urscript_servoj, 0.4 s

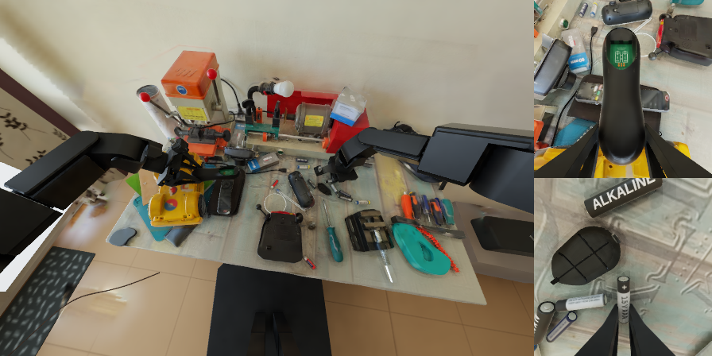R joints -57 35 91 -65 -26 53 37, 540 -246 14, -1 -1 -100, 98 18 -1, 9. L joints 25 -51 -35 87 46 -65 -35, 472 226 159, 7 -69 -72, -99 -11 0, 41. Torso joints 20. Base. Camera 216 25 594, 49 -1 -87, 0 -100 1
servoj([-0.9947, 0.6092, 1.5936, -1.1297, -0.4514, 0.9281, 0.6480]) # right
rq_move(232) # right
servoj([0.4365, -0.8936, -0.6046, 1.5214, 0.7966, -1.1328, -0.6112]) # left
rq_move(149) # left
set_torso([0.020])
set_base([0.000, 0.000, 0.0000])

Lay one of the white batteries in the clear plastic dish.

servoj([-1.0519, 0.6826, 1.5556, -1.2950, -0.7329, 0.8962, 0.9318]) # right
rq_move(247) # right
rq_move(176) # left
